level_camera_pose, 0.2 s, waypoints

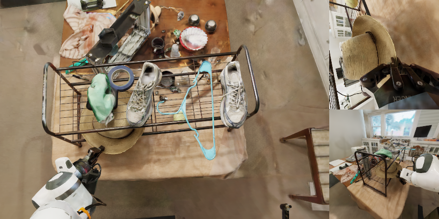R -286 1102 124, 42 62 66, -30 78 -55, 10. Camera 1260, 0 96 27, 100 0 0
R429775281542562566470578445010

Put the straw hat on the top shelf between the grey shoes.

R429773280543563565470578445000
